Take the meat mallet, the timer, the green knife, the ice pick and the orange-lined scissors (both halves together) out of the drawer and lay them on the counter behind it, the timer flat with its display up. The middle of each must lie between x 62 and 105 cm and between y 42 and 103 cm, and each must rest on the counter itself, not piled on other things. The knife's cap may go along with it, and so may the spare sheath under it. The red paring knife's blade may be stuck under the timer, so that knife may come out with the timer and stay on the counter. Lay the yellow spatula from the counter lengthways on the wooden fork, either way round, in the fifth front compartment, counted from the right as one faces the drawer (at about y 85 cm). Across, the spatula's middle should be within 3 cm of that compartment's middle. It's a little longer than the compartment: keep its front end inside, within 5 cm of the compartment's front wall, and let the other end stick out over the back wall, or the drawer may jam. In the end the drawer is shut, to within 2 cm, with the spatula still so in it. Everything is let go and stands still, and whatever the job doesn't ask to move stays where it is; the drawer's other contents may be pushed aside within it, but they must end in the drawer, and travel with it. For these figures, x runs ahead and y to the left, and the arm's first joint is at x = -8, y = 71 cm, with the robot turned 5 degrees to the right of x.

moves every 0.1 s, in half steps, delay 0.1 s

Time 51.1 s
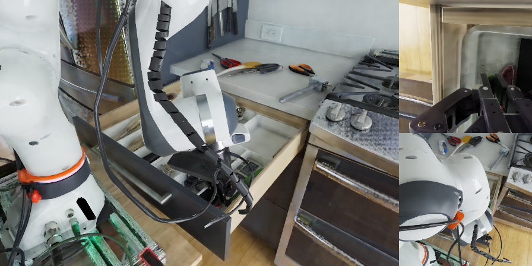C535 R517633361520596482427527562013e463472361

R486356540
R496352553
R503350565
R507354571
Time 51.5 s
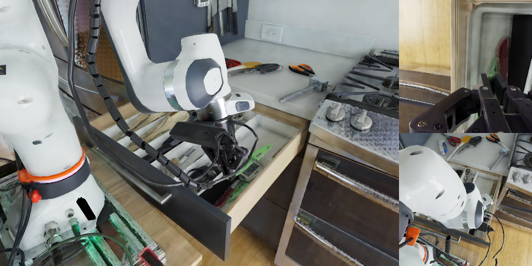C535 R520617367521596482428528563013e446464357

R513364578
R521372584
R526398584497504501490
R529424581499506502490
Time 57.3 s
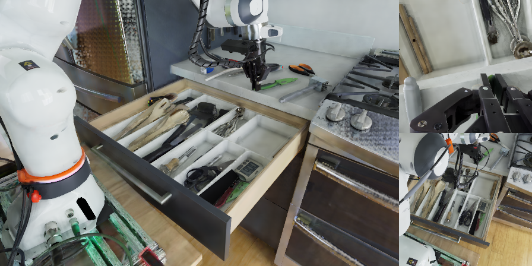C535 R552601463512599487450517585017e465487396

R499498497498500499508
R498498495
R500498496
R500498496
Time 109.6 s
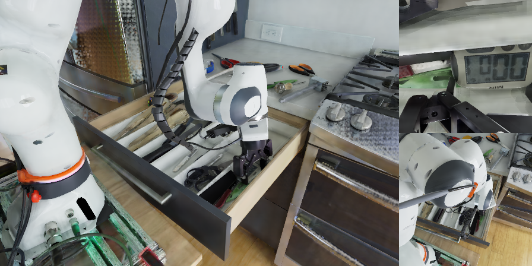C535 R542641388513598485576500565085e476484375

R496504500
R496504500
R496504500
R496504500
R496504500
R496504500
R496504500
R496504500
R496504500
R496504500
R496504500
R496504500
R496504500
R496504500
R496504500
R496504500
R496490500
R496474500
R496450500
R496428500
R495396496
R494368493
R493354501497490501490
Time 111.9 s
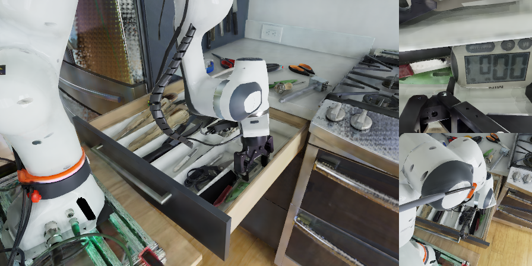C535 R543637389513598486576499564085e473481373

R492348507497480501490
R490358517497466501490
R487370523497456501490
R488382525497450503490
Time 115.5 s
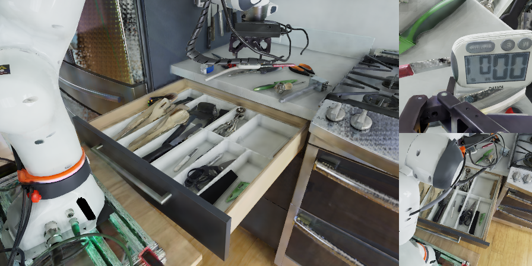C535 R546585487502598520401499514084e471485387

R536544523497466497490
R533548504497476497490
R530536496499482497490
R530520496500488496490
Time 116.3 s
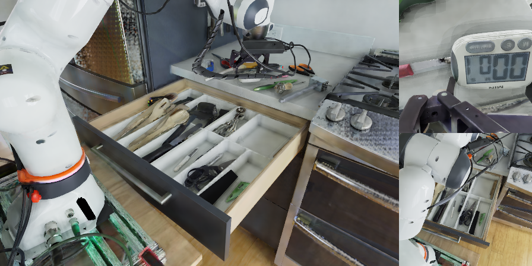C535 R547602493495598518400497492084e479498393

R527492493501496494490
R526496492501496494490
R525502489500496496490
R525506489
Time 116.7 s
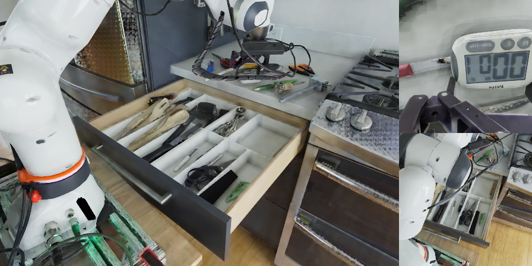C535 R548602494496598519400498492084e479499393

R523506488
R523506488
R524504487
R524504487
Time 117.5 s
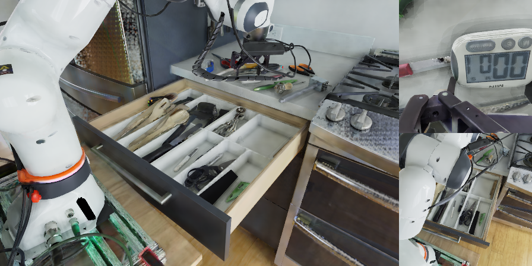C535 R548603495497598520400498491083e480499393

R520504485
R520504485
R520504485
R520504485
R515504487
R509502491
R503502493
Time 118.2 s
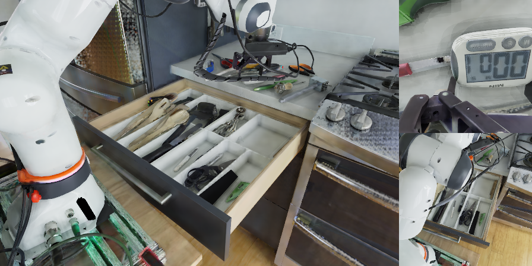C535 R551603494498598519400499490083e480500393

R501502494
R501502494
R501502494
R501502494
R501502494
R501502494
R501502494
R501502494
R501502494
R501502494498500499514
R501502494498500499506
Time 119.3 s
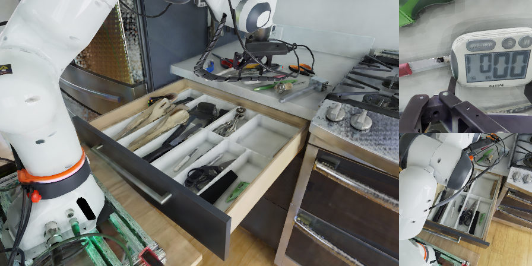C535 R551603493498598519400499490082e480500393

R501502494498500499505
R500500496
R499486502
R498482504
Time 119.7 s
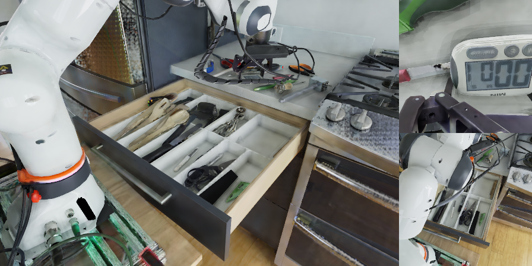C535 R551605492497598518400499490088e481501393

R498482504
R498482504
R497484503
R497486503
R496492500
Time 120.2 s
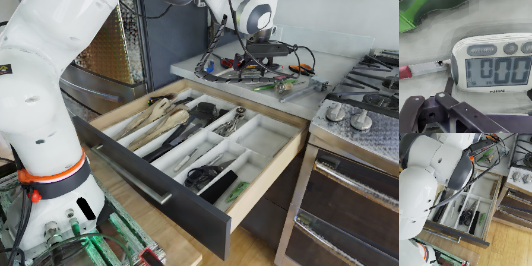C535 R552604493498598519400500490088e481500393

R494498499
R492500499
R493502497
R493502497
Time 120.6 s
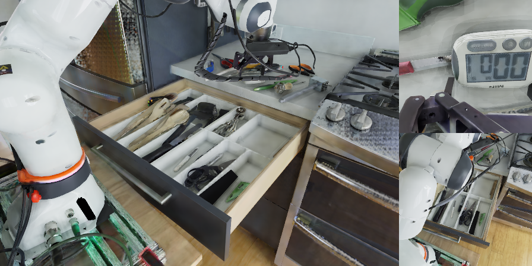C535 R552603493499598519401501490088e480500393

R494502495
R495502496
R495500496
R496498498
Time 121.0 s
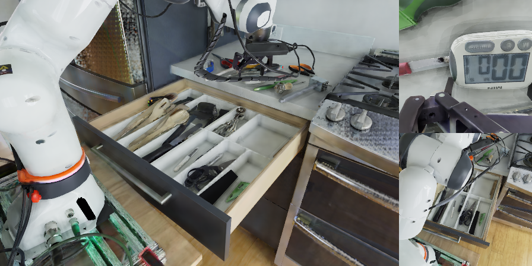C535 R551603493498598519401500490088e480500393

hold
R499490508
R497484516
R497456516
R498430514
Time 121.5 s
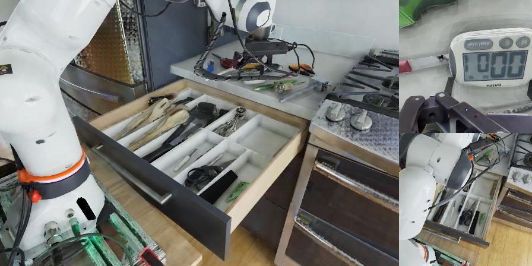C535 R551602493498598519401500490088e480499393

R493406515499506502500
R489392515497512503500
R480416515492526503500
R473446516489538506500
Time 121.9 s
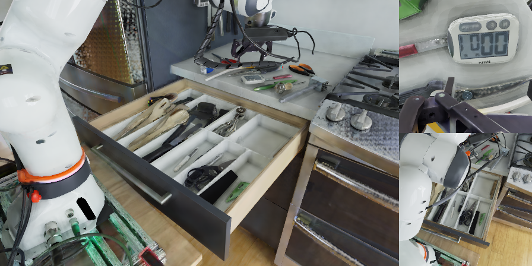C535 R549590494498598518400499494088e477495392

R467478520486546507500
R467498520484550506500
R469504521484552506500
R471502520484552506500
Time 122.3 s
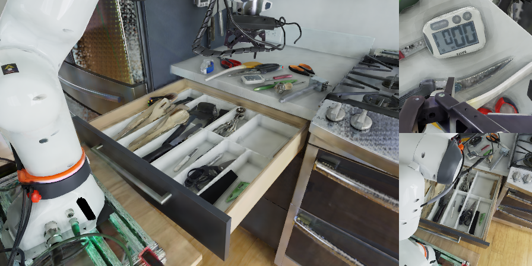C535 R542584496497599513401496513088e473492394

R471498520482552505500
R473496521482552505500
R472498523483552503500
R471500526485552504500
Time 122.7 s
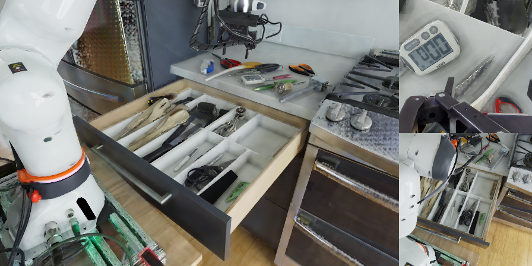C535 R534584498496600504409494542088e469492398

R470504528484552506500
R469506530484554506500
R473512530484554506500
R477518531484554506500
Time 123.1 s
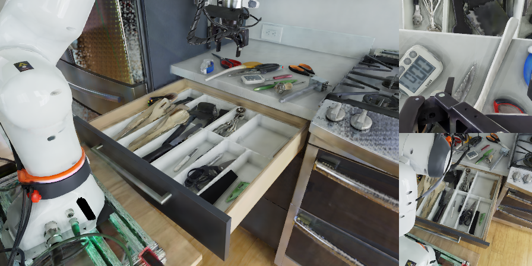C535 R527582499493600498424496565088e467493402

R485528528487540505500
R495536526492528503500
R501538522495518502500
R504538520497512501500
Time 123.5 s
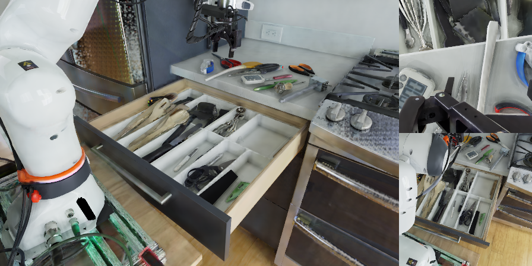C535 R523584501490599493438499578088e466496405

R505532518497510501500
R504530520498508499500
R503530521498508499500
R503528521498506499500
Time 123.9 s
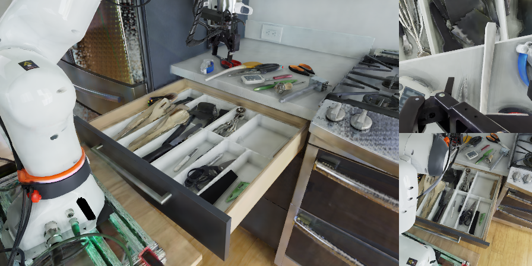C535 R522587501488599492442499581088e467498406

R506524520
R511520520
R511516518
R511514518
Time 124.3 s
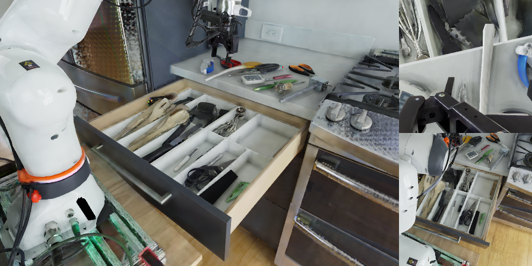C535 R521589501488599492443500582088e467499407

R511514518
R510512518
R509506515
R506500511
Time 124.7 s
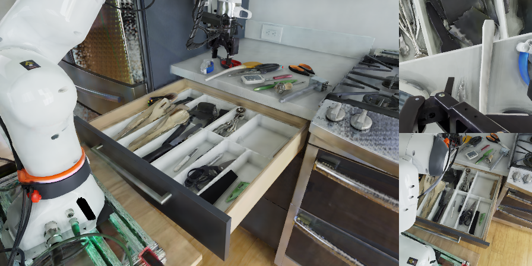C535 R521590502488599491443500582088e467500408

R505494504
R503492499
R500494496
R498496495
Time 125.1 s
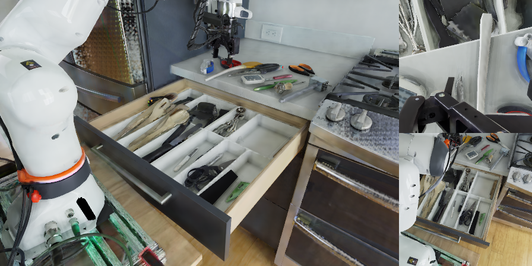C535 R523591504489599492444500583088e467503409

R497500497
R497500497
R497500497
R497500497
R497500497
R497500497
R497500497
R497500497
R497500497
R497510497500500500460
R497522497500500500460
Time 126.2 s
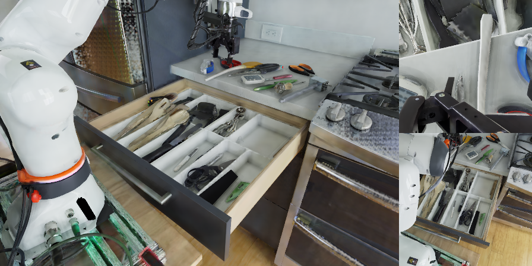C535 R522591504488599492444500583087e467503409

R499530497500500500460
R502536501503500499460
R506538505503502497468
R509538509505502498478
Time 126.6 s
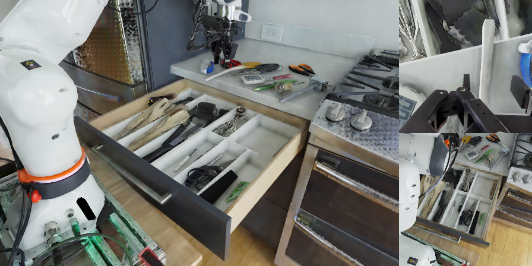C535 R521594502487599490443501582049e467503409

R509534509505502498488
R510524511
R510522511
R510522511
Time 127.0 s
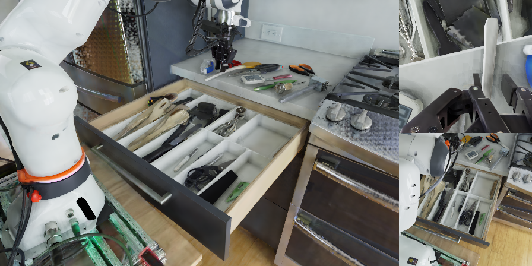C535 R521598502487599490444501583031e468503409

R510524511
R510528511
R510524511
R510518511
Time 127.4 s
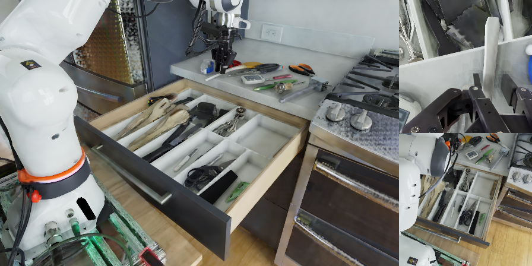C535 R521600502487599490444501583032e468504409

R510512511
R510508511
R507506508
R505504504
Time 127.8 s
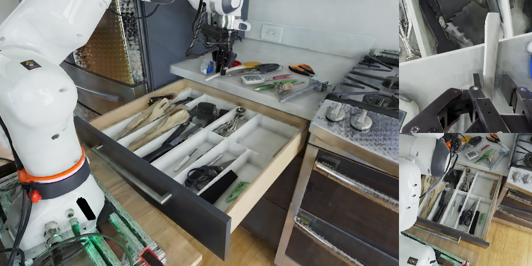C535 R522601503488599492444500583032e468504410

R503502503
hold
hold
R499500502500500500468
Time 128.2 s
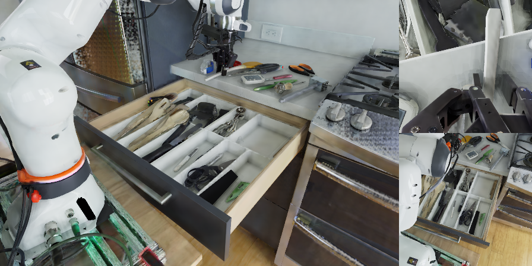C535 R522602503488599492444500583032e468505410

R499500502500500500468
R499500502500500500471
R499500502500500500481
R499500502500498500487
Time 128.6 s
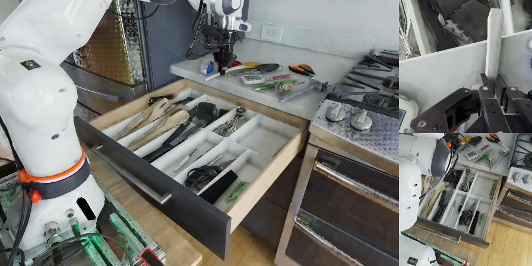C535 R522602503488599492444500583013e468505410

R499500502500498500487
R499500502500498500487
hold
hold
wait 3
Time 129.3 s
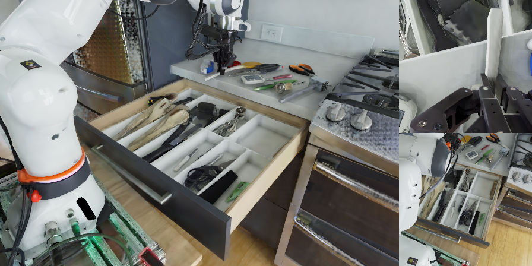C535 R522602504488599493444499583013e468504409

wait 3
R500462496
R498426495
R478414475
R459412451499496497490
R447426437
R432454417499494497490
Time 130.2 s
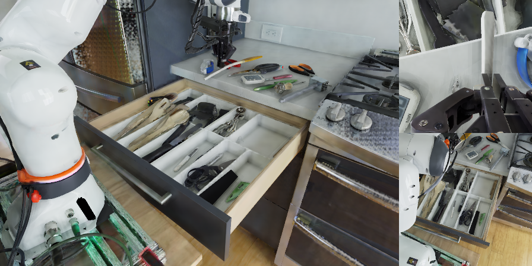C535 R521593504489599494443499582005e466500407

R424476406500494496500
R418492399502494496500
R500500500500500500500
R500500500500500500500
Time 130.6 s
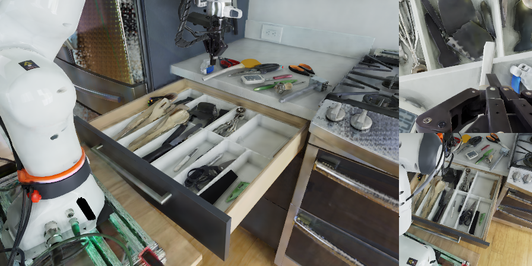C535 R513589498491599494441499581000e462489401

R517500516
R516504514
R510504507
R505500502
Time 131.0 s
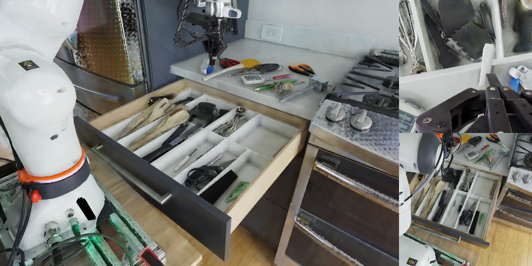C535 R513589497491599495441499580000e461488401

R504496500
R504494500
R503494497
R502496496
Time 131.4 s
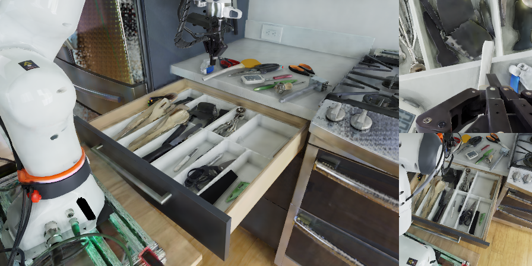C535 R513590498491600495441499580000e462489401

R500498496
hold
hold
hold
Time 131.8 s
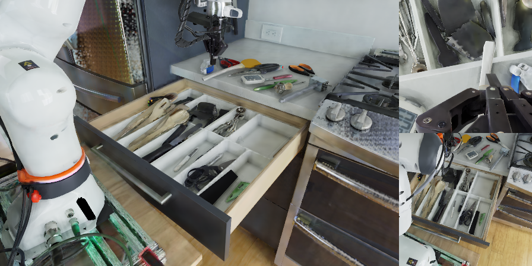C535 R513589498491599494441499581000e462489401

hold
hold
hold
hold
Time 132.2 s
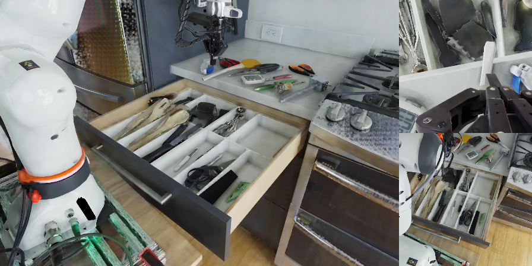C535 R513589498491599494441500581000e462489401

hold
hold
R518510513506504507531
R536520527511506514531
R550530536514508517528
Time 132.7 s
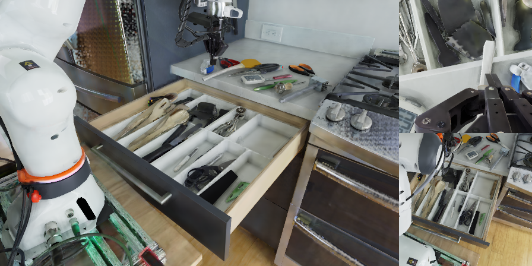C535 R513589498491599494441499581002e462489402

R554536536516508518519
R549536533514508517509
R529534528509506513500
R513530524507502508500
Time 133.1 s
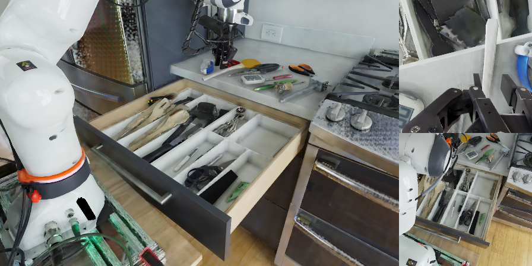C535 R521594502483599501445489583031e468496404

R502524521505502504500
R497514516
R497512512
R497512512
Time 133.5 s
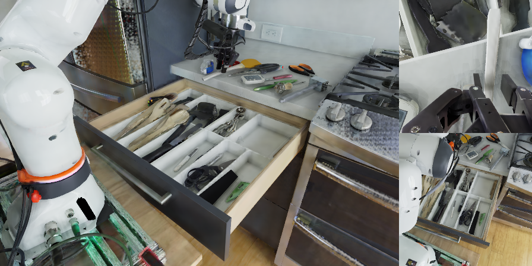C535 R522598503481598502445488583031e470501406

R496516509
R495520511
R497520512
R499514513
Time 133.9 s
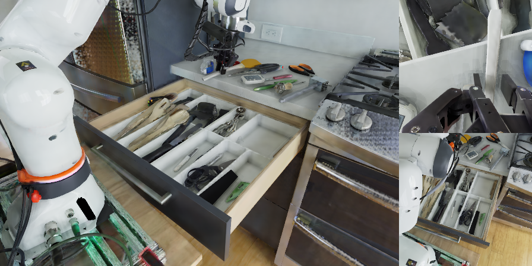C535 R521600503480598502445488583031e470501406

R501508512506502501500
R501504512506502501500
R501502512506502501500
R501502512506502501500
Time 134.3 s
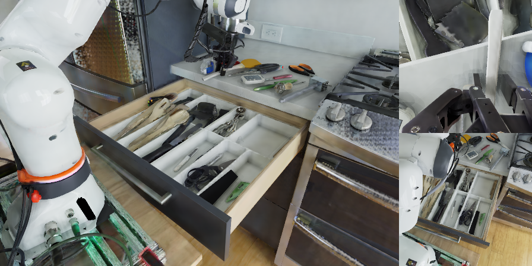C535 R521601503480598501445488583031e470502406

R502502510
R502502505
hold
hold
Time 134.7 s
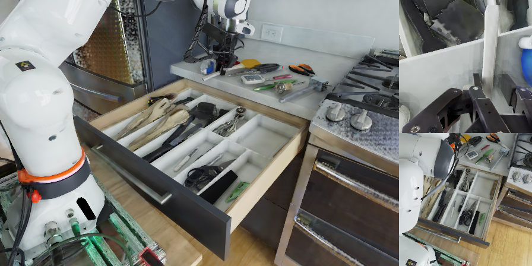C535 R521601505480598504446486583031e471502406

hold
hold
hold
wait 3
R499500497498500499469
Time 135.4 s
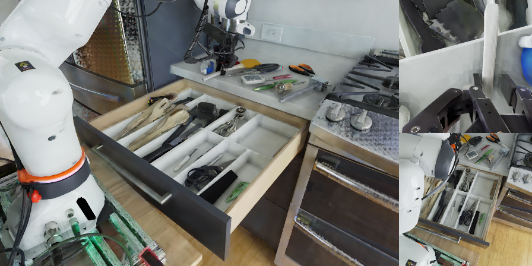C535 R521601505480598504446485583031e471502406

R499500497498500499469
R499500497498500499472
R499500497498500499482
R499500497498500499487
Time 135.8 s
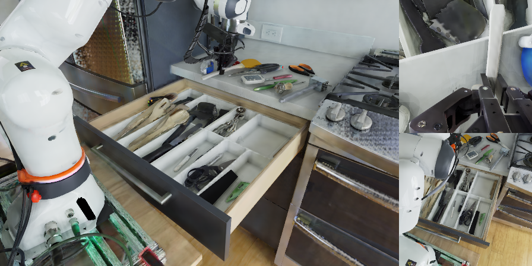C535 R521601505480598504446485583013e471502406

R499500497498500499487
R499500497498500499487
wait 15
R500468496
R499436497
R480416480501498498490
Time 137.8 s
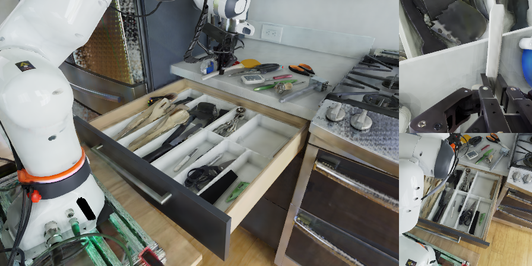C535 R521601504480598503446486583013e470501405

R465404466502496495490
R445428447503494493490
R428456430503492493490
R421480422503492493490
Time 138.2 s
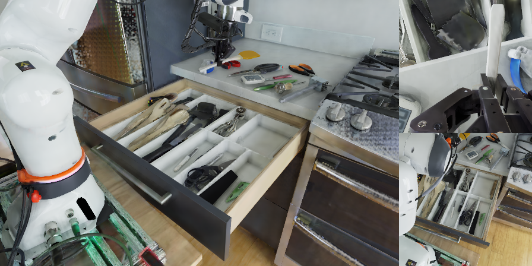C535 R517590500482598501444488582013e466493402

R440494440505492494490
R441496440507492494490
R441496442508490493490
R433494439510488492490
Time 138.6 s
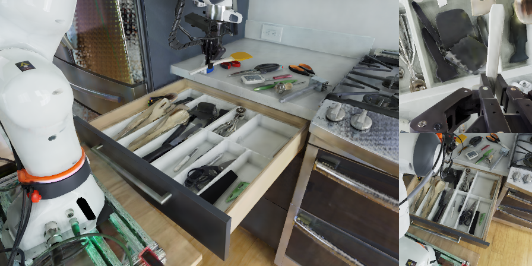C535 R508590490484599499442492581013e459482395

R448490455510490493490
R445488453510490493490
R442488449510488492490
R435490444510488492490
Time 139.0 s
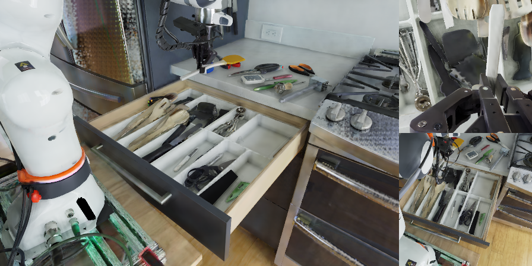C535 R501591483487599498440494580013e454476390

R448488459510490492490
R446486456510490492490
R444486455510488492490
R435488449510486492490
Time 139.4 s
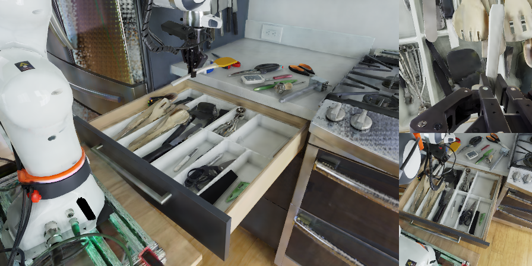C535 R492592473490599497437496577013e446470383

R450486464512488492490
R448484463512490492490
R443484461512490492490
R436486453512488492490
